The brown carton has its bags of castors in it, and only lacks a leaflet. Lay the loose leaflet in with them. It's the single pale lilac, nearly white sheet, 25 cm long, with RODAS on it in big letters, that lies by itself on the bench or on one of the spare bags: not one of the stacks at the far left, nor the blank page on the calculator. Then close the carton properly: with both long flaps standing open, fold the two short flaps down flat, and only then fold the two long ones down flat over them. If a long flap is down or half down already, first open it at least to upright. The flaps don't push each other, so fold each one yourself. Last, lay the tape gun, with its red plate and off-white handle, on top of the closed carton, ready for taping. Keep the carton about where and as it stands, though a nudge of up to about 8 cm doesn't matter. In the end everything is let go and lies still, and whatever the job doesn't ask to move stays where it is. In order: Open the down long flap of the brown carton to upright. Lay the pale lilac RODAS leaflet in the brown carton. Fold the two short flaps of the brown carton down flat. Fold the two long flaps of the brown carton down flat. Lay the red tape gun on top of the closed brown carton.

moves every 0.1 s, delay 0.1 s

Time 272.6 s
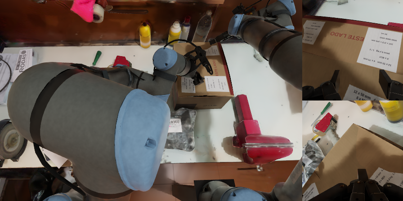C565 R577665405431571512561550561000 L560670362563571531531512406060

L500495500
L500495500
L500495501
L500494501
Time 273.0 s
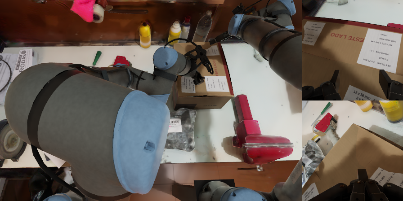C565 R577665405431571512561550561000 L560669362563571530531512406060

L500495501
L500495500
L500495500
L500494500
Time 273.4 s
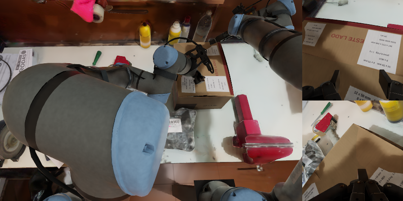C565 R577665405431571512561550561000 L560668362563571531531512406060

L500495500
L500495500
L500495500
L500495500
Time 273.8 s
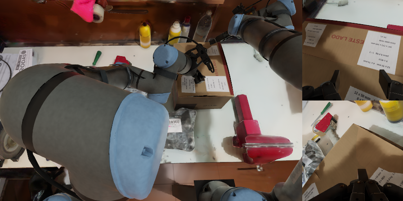C565 R577665405431571512561550561000 L560667362563571530531512406060

L500496501
L500498501
L500498500
hold
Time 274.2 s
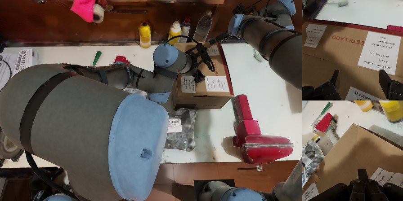C565 R578665405431571512562549561000 L560666362563571531531512406060

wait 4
R537482497502504497500
R616443482504512489500
R608447482504512490500
R635430460503515486500
R608444455501512488500
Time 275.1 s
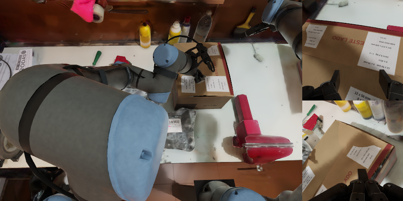C565 R610649399441577523574540554000 L560666362563571531531513406060

R591451462501510490500
R523487488500503497500
hold
hold
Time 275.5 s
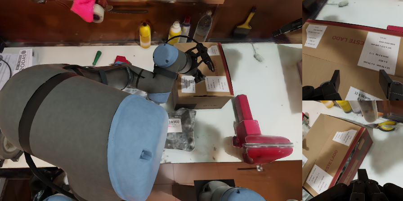C565 R633636389450582528582533548000 L560666362563571531531513406060

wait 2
L499500501499499500500
L495502504497495500500
L489504508494490500500
L483505513491485500500
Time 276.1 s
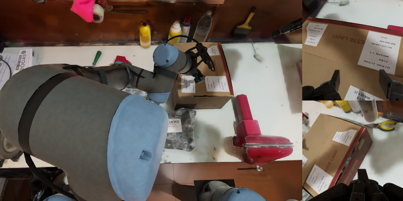C565 R633636389450582528582533548000 L558667363562572532536509407060

L477506516488480499500
L473506519487476499500
L469507520486472499500
L466507521486470499500
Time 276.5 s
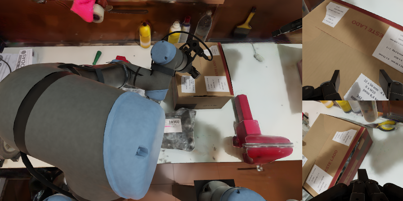C565 R633636389450582528582533548000 L549669369552577536561495421060

L463507521486468498500
L461506520487467498500
L461506519488467498500
L461505517489468498500
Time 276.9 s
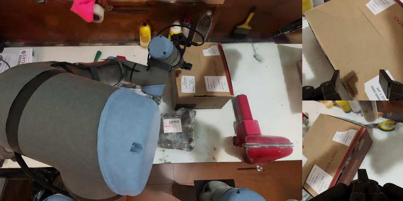C565 R633636389450582528582533548000 L536672376538583541587483454060

L463504516490470498500
L466502513492472498500
L470501512494475498500
L474501509496479498500
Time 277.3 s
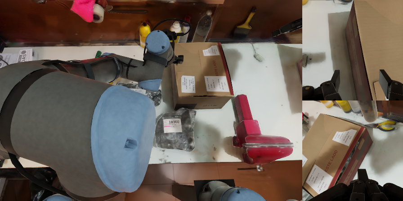C565 R633636389450582528582533548000 L523674381524587543597478490060

L480501507497484498500
L488500504498490499500
L494500502499495500500
L498499501
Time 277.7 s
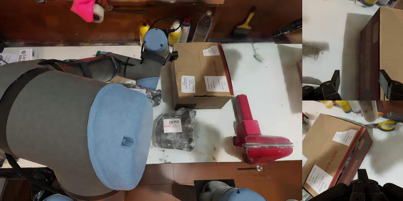C565 R633636389450582528582533548000 L518674383519588543597476506060

hold
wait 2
L499501502499499499500
L494506506497495498500
L487513511493488497500
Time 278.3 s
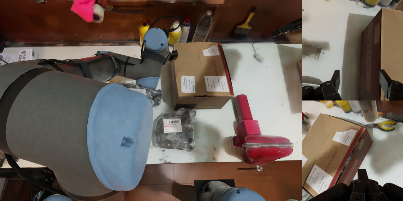C565 R633636389450582528582533548000 L518674384519588543597475508060

L478522517490481496500
L472527520487475496500
L466532522485471495500
L462534522484467495500
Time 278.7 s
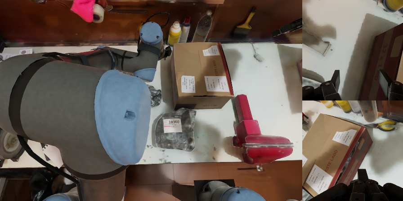C565 R633636389450582528582533548000 L509682391512593534589474538060

L458536522484465496500
L456536520484464497500
L456536517484464497500
L457534514485465498500
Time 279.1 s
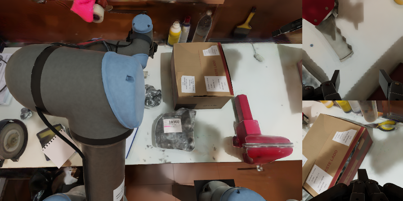C565 R633636389450582528582533548000 L494694398505598519561482577060

L459531511486467499500
L463527508488471500500
L468523505490475501500
L476518503492481501500
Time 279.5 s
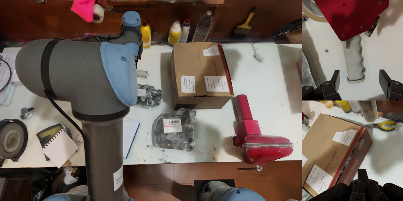C565 R633636389450582528582533548000 L481703402501600504527496596060

L484513502495488501500
L493507500498495500500
L498504499
L499503499
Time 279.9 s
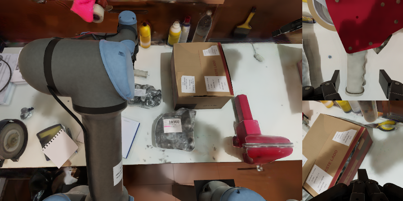C565 R633636389450582528582533548000 L477706403500600501517499599060

L499502499
L499502499
L499502499
L499502500
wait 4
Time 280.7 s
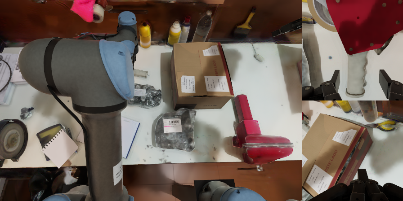C565 R633636389450582528582533548000 L477706403500600500517500599060

L499503500
L498506499
L497511498499501500500
L496514497
L497514498
L498512500
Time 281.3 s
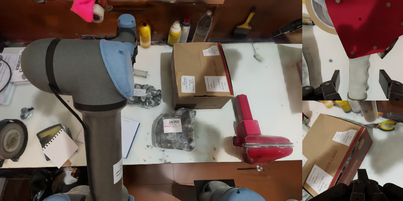C565 R633636389450582528582533548000 L475711402500600499517501598060

L500511499
L500511499
L500510499
L500510499
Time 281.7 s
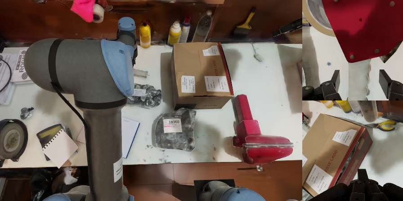C565 R633636389450582528582533548000 L475714402500600499517501598060

L500510499
L500510499
L500507499
L500506499
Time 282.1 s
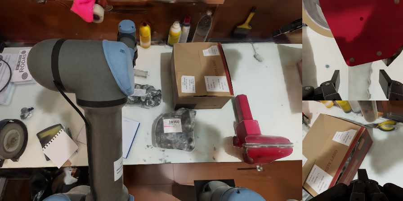C565 R633636389450582528582533548000 L475717402500600499517501598060

L500506499
L500507499
L500507499
L500506499
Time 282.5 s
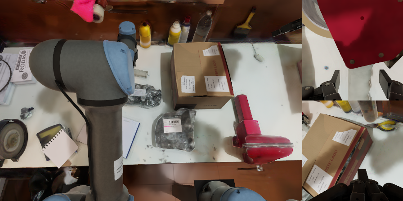C565 R633636389450582528582533548000 L475720402500600499517501598060

L500506499
L500505499
L500505499
L500504500
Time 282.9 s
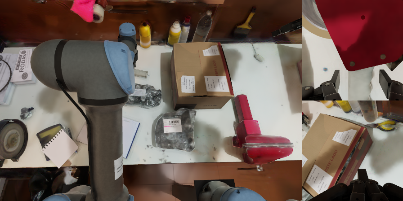C565 R633636389450582528582533548000 L475721402500600499517501598060

L500504500
L500504500
L500503500
L500503500
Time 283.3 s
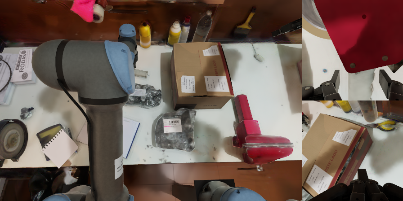C565 R633636389450582528582533548000 L475722402500600499517501598060

L500502500
L500503500
L500503500
L500503500
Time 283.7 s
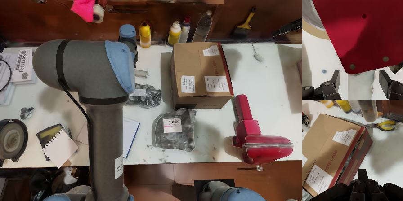C565 R633636389450582528582533548000 L475723402500600499517501598060

L500502500
L500503500
L500503500
L500503500
